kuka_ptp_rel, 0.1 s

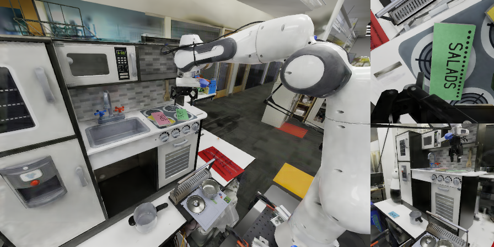R joints 10 19 -8 -86 1 110 30, 684 25 594, 10 -3 -99, 49 87 3, 87. Camera 79 524 907, 66 -58 -48, -63 -77 6

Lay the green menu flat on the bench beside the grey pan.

PTP_REL {A1 -0.01, A2 0.14, A3 -0.05, A4 -0.23, A5 -0.01, A6 0.63, A7 0.13}
GRIP(87.7)
